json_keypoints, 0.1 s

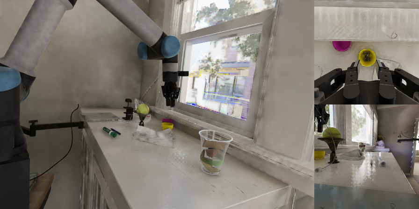R 652 -59 145, 13 -4 -99, -28 -96 1, 31. Camera -32 -631 248, 71 69 -13, 70 -70 11
{"arm": {"points": [636.1, -53.6, 263.4, 658.8, -34.5, 144.4, 644.8, -83.5, 144.8]}}

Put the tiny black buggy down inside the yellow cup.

{"done": true}
